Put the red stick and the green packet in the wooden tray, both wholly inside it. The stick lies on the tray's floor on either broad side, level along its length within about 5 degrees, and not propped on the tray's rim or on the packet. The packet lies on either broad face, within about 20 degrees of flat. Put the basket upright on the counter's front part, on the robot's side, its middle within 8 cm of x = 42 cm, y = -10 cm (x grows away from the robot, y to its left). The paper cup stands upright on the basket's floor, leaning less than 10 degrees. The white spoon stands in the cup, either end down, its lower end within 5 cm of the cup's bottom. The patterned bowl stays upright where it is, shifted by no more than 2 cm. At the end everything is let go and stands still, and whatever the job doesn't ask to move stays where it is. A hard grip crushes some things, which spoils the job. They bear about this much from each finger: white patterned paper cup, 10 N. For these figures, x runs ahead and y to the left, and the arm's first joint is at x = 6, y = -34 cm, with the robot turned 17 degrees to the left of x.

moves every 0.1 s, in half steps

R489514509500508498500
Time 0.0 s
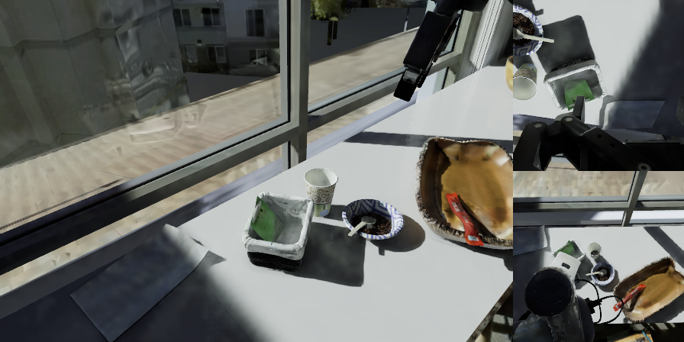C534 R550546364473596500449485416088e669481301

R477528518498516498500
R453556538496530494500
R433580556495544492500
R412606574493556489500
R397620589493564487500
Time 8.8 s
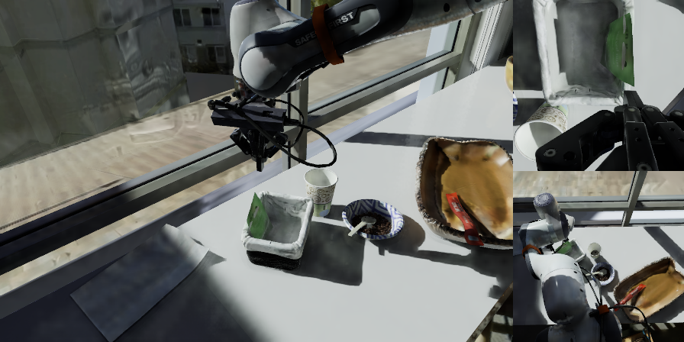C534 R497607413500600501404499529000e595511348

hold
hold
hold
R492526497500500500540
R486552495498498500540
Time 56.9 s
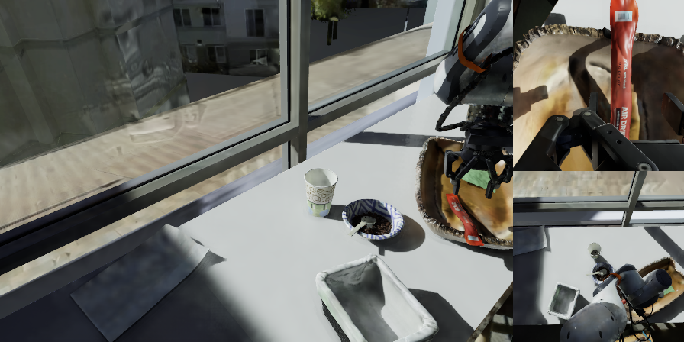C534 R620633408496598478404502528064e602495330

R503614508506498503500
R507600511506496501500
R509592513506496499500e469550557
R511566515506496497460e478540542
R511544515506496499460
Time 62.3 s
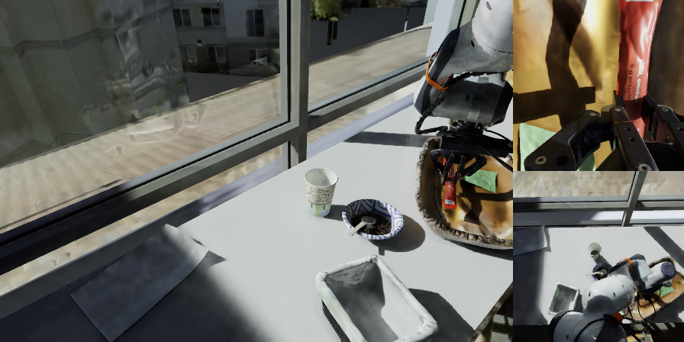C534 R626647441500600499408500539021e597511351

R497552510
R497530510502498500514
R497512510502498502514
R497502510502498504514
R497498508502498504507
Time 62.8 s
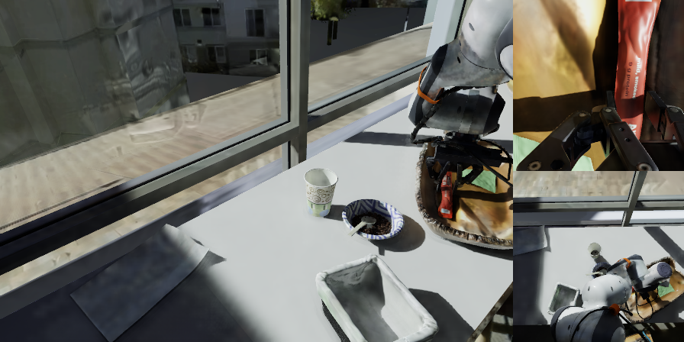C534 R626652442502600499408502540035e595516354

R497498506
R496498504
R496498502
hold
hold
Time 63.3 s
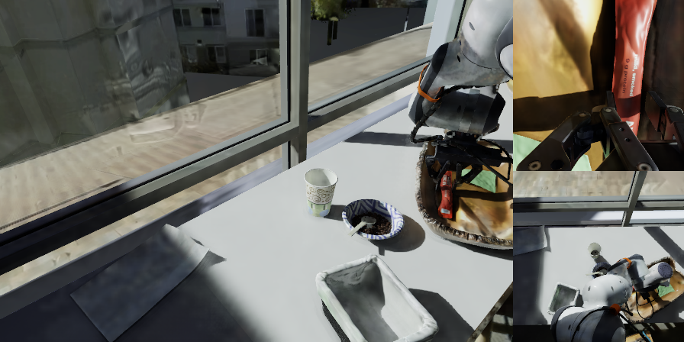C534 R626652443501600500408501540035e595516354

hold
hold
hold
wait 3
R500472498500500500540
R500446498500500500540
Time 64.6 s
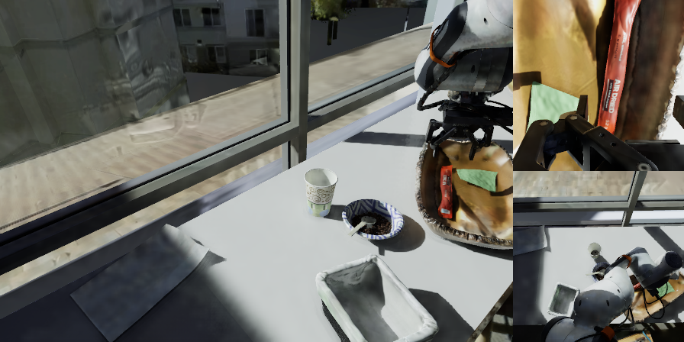C534 R626629445505600500405505531082e597506345

R427374420473450488505
R425408420471444486500
R426428428472440482500
R430444436472436480500
R435452439472432478500
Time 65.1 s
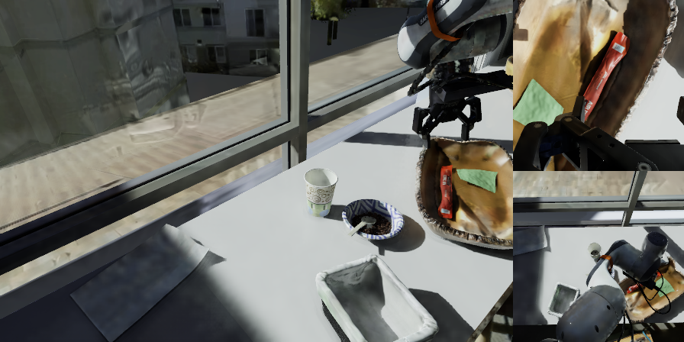C534 R610610432518597485402516489088e602496333

R437460443472432478500
R435464445472432478500e500494480
R435468445472430478500e500494482
R433470447472430478500
R431468448472430480500
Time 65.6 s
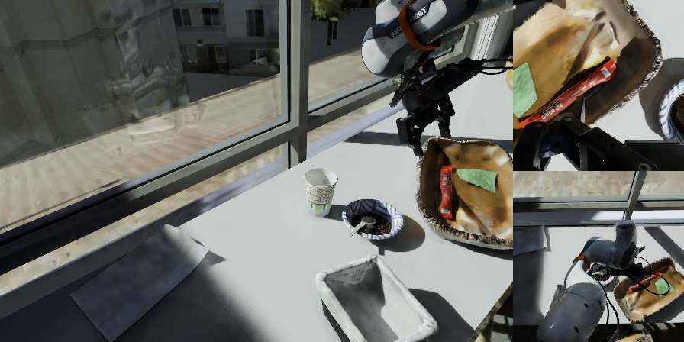C534 R599606423536591480417521449088e600497329

R431468448474430478500
R431468450476430478500
R430470452476430476500
R428474452478430476500
R428476456480430474500
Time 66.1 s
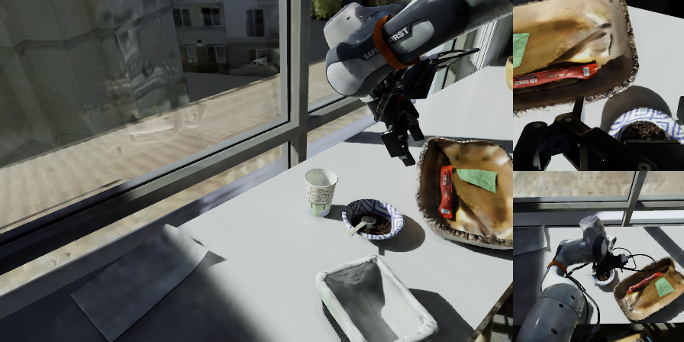C534 R584602412555583487454516412088e597498324

R426482460482430471500
R425484462483430469500
R419490467487428469500e469524469
R417494471489428467500e467528467
R411500473493428466500
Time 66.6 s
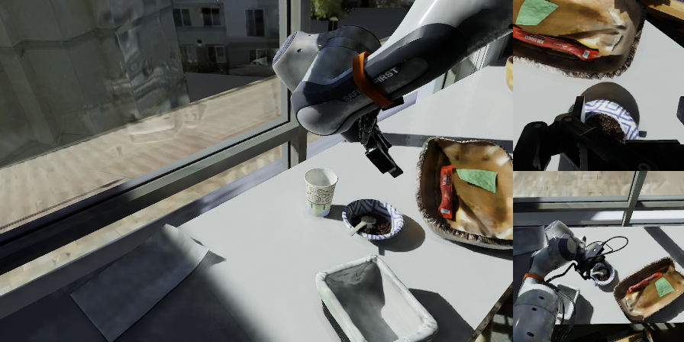C534 R569602403568573506500508400088e593501318

R406504476495428466500
R398512483501426466500
R390522485507426467500
R381534494513426469500
R374546501518426470500
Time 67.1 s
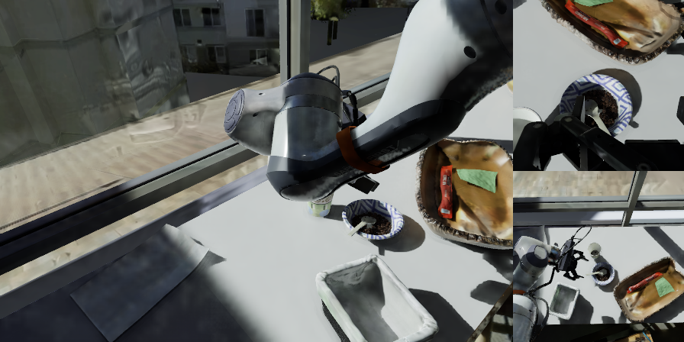C534 R552605398571562533540502408088e587507310

R363560514520424470500
R354568525520424470500
R360578550518436474500e435612488
R367584570516448481500e435624512
R394574579513466487500
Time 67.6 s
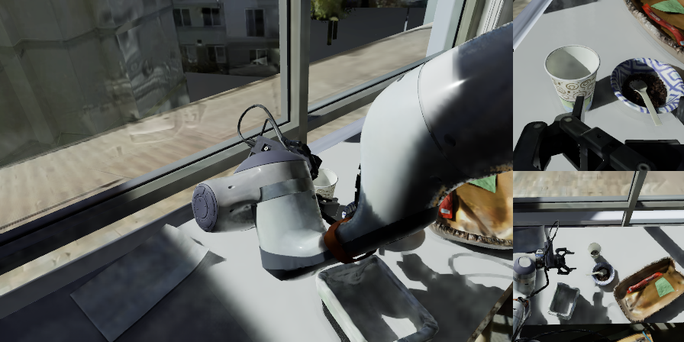C534 R528619402558547566575500434088e577523305

R419562581509480493500
R443538559508488495500
R457520534506492499500
R465508511504492500500
R470502499502494502500
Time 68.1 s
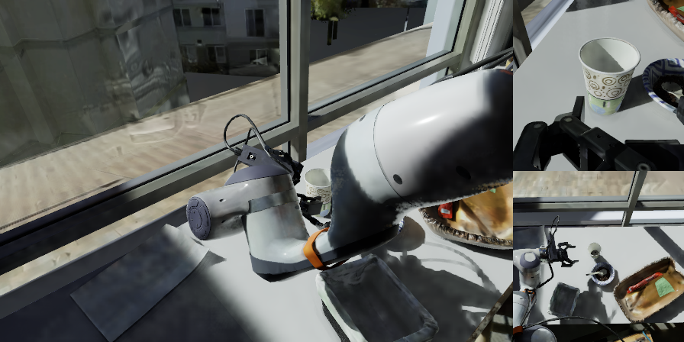C534 R522625412556544570578499438088e572534310

R475502494502494502500
R481502494
R488504495
R492502499
R496502502
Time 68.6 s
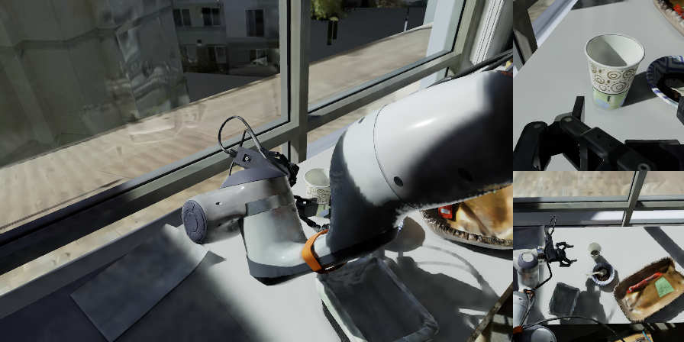C534 R520625411554545571580499440088e572534309

hold
hold
hold
hold
hold
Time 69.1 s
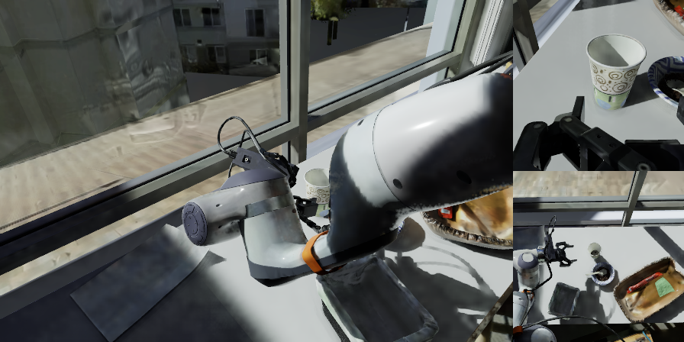C534 R520625411554544572580499440088e571535309

R514512521
R527524540
R545536560
R556544571
R560544571
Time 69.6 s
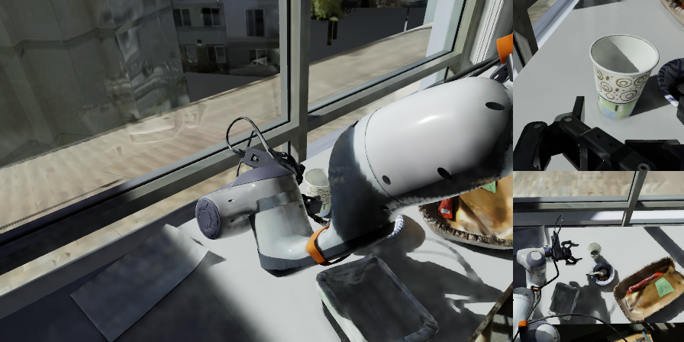C534 R524631420554544572580500440088e571537313

R558540567
R553532558
R548528550
R544524542
R541522539
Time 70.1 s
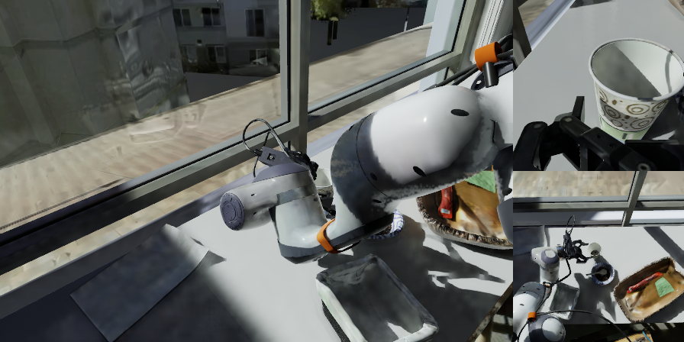C534 R532638431554544571580500440088e570540319

R539520537
R539520537
R530512524
R521504512
R512498503502500498493
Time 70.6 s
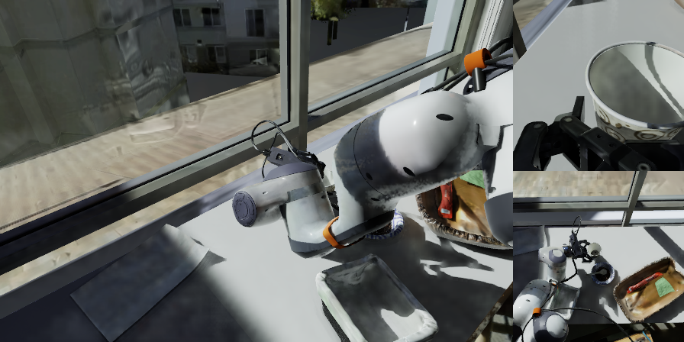C534 R537642437554544571580500440087e570542322

R508494497502500498493
R508494497502500500495
R508494497
R508494497
R506496496
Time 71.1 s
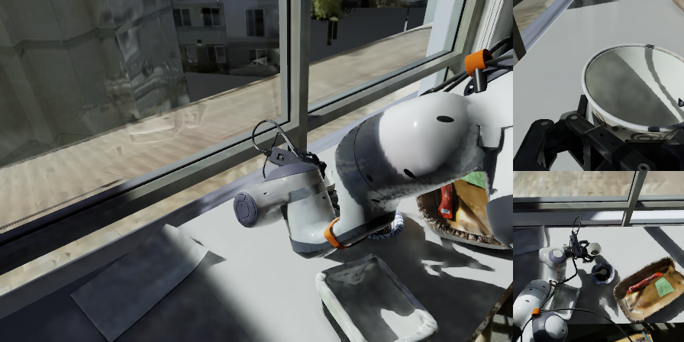C534 R538641437554544572580500440081e570541321

R504498498
R502498498
hold
hold
R504488496
R505478492
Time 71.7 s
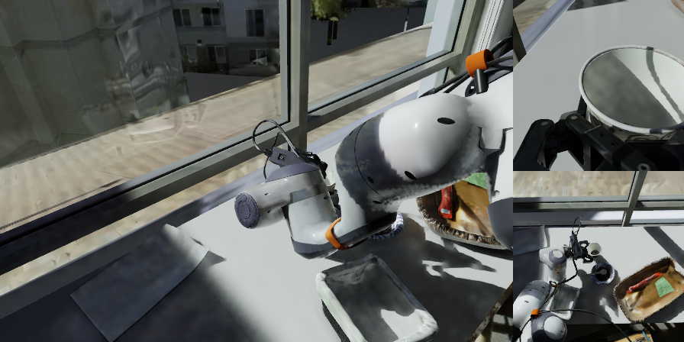C534 R538640437554543572580500440081e570541320

R509466485
R512458481
R516436477
R520418474e527414486
R520406474e533406485
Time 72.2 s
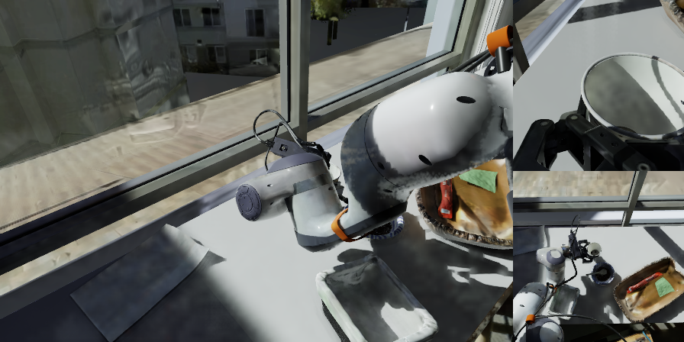C534 R539631435554542573580501441081e572534317

R524402472
R522428476494504501500
R520456478494504499500
R515480483496502496500
R511490489497502494500
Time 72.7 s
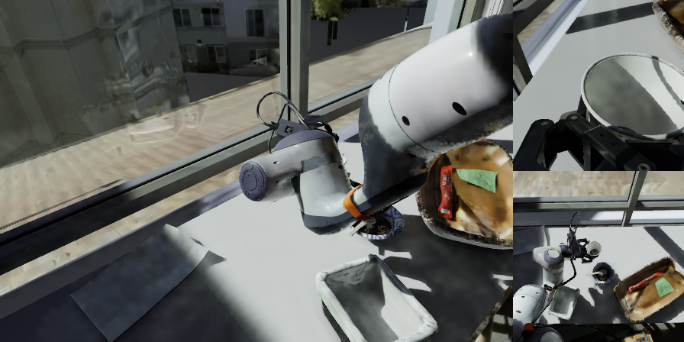C534 R541622433553544573580502440081e576524315

R507492491497502494500
R505492494
R502492496
R500492496
R498494498
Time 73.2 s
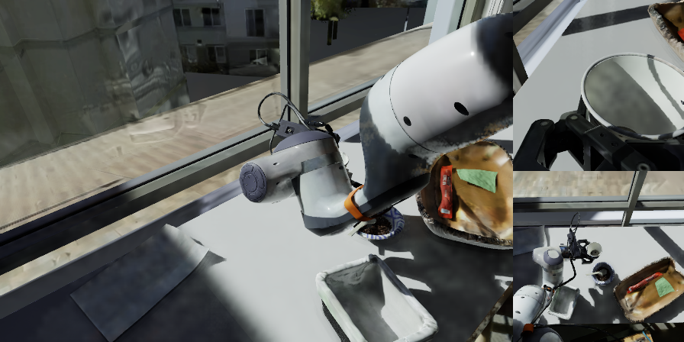C534 R543621432554543572580500440081e576524315

R496496498
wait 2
R498502504
R498502504
R498502504
R501494484
R503484462
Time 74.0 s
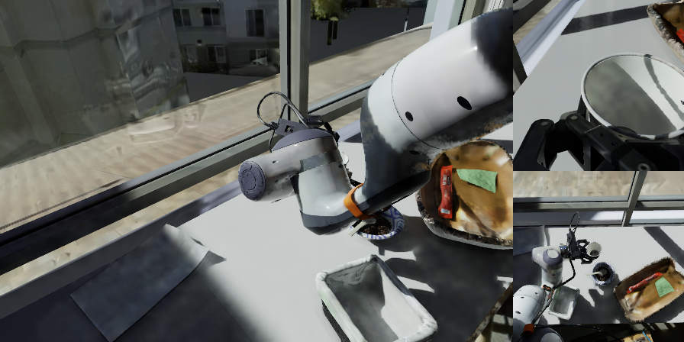C534 R542620431555544572580499440081e577522314

R505470423
R511458391
R518452362500502502500
R525450347500506504500
R533454343503510506500
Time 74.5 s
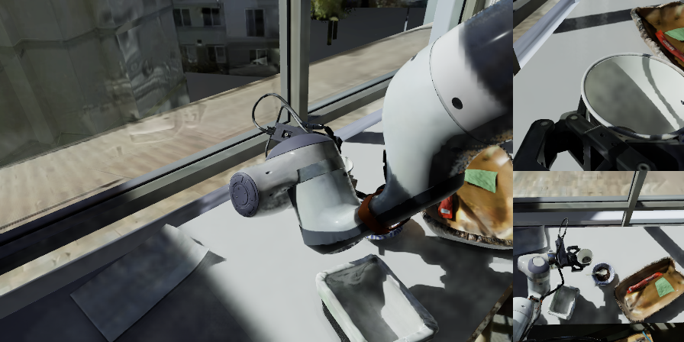C534 R541613412556542571580497439081e581515306

R537462342501512506500
R539474342501518506500
R539486342501522508500
R537496342501526508500e534468471
R535502342501528508500e524480474
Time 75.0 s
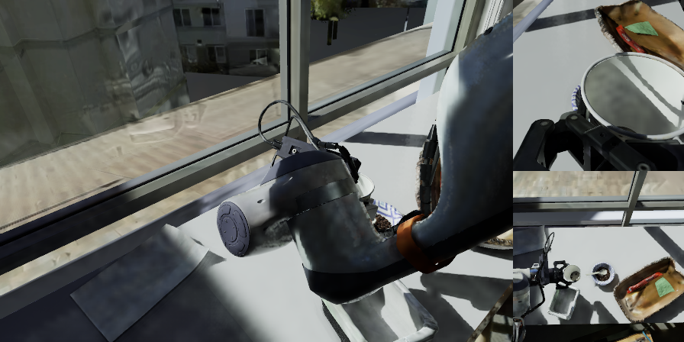C534 R544607382562542566574498432081e589507297

R533508345501532506500
R527510345503534506500
R521522350503536506500
R516532354504536506500
R509562393506528505500
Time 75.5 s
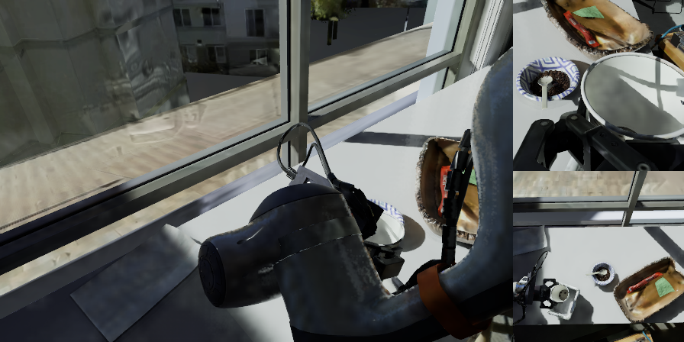C534 R549608353572545552560496420081e590506293

R502590432508522503500
R500606472510514501500e448572484
R500614496510512499500e445580491
R495610508508508501500
R491604511508508505500
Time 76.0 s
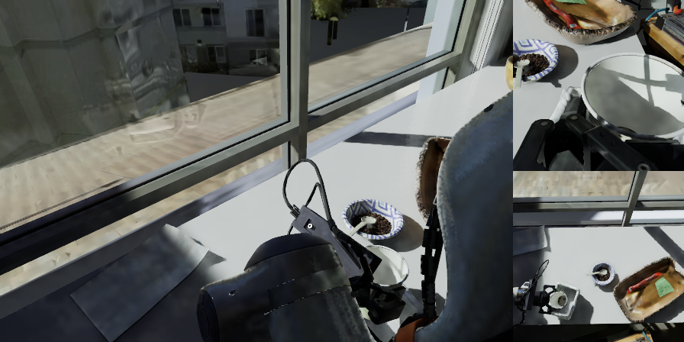C534 R550622347576543549556496417081e584514291

R491588507506506505500
R490576503506506505500
R492568501507506507500
R492564503507506507500
R496554500507504507500
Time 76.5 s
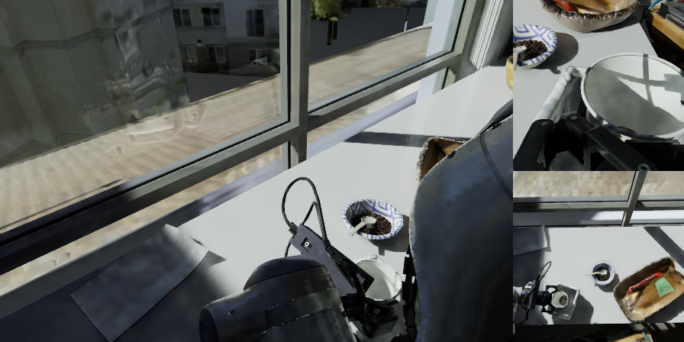C534 R549631347576543549555496417081e581520291

R500542498506504505500
R502534496506506505507
R501530494507506507507
R502528498507506507505
R502526500507506507500
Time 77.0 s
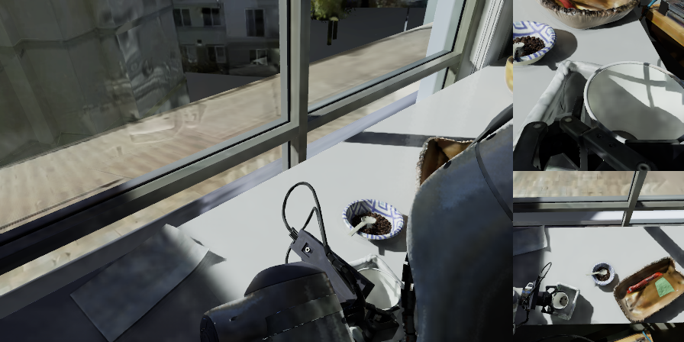C534 R549633347576543549555496417088e580521291

R500526500507504507500
R500526500506504505500
R502526500506504505500
R502522502506504505500
R500516504504502504500
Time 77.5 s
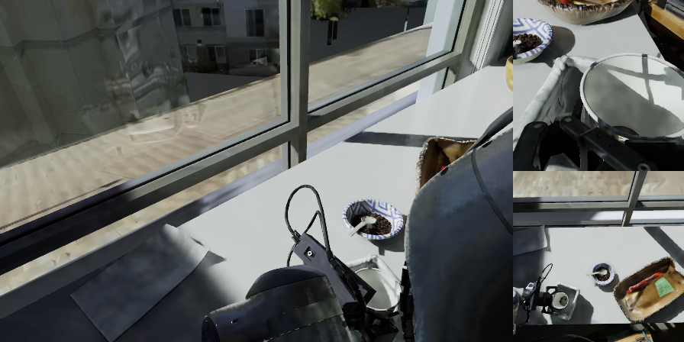C534 R550635346576544548554498416088e580522290

R500508504
hold
R498496502
R498496500
hold
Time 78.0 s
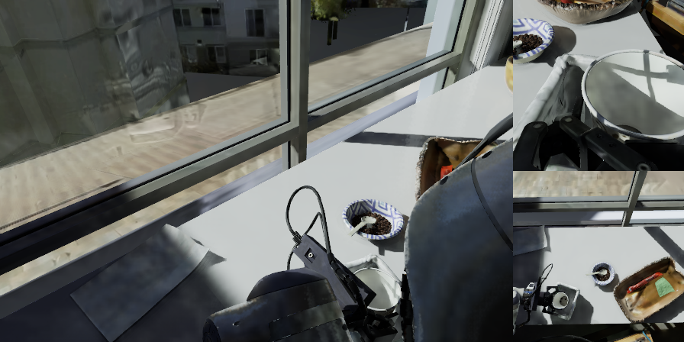C534 R550636347576544548554500416088e580523289

hold
hold
R483488489
R464478477
R445466465
R436456453
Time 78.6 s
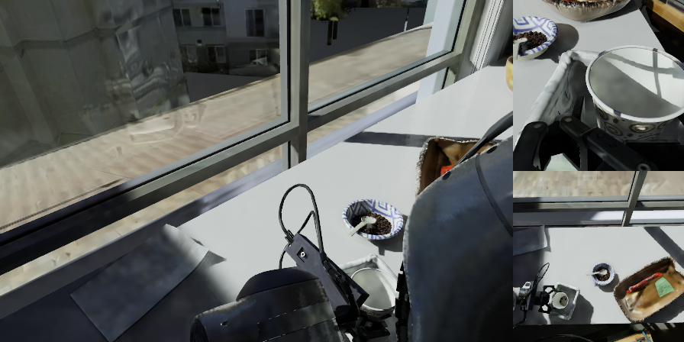C534 R545635345575545548554501416088e580523289

R429444450
R427436450499500492500
R441406465497500494500
R452378478497498494500
R481390538488490503492
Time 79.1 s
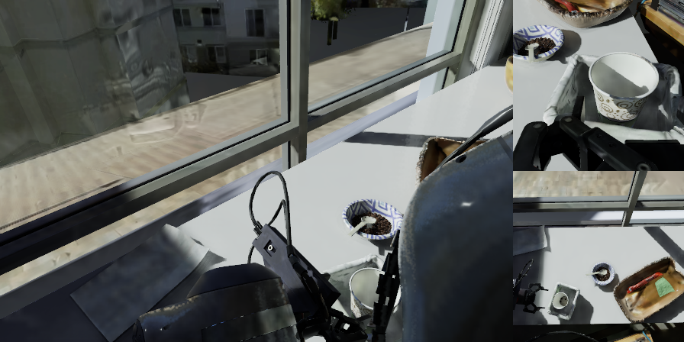C534 R532620337574546549554502416087e580523289

R504406594481482512492e557384551
R532444638476476520486e574358572
R556478660470472525493
R572502662466470525486
R580512656464468525493
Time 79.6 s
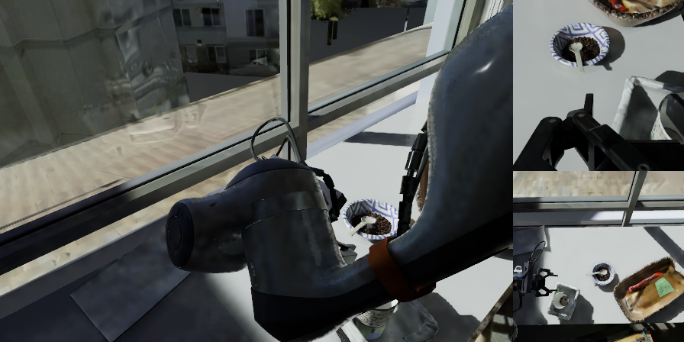C534 R532612364560561552565502424070e588508299

R576530642464468525486
R572544632466468527490
R559572599472472522491
R548594570477476516500
R533596529485482507500
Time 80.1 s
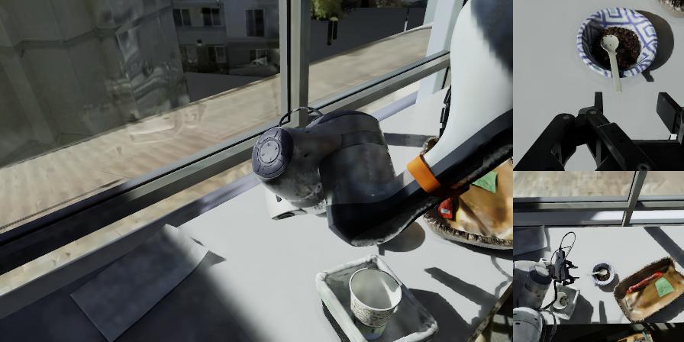C534 R541622388543576549573502432056e596498311

R518588504490484503500
R507560493494488499500e485514513
R501536492496490498500
R500516496498492498500
R500504500498494498500
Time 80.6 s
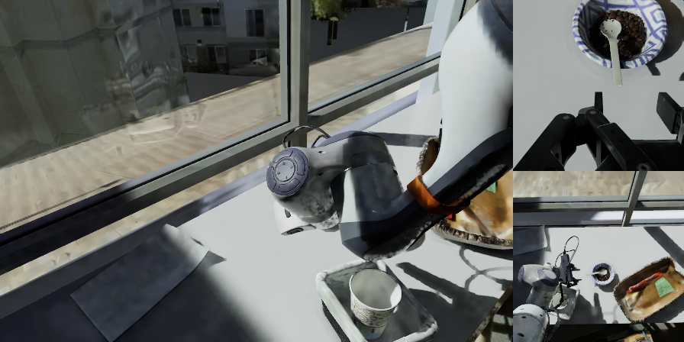C534 R543633389540579547576501435056e593500313

hold
hold
hold
hold
R500494500
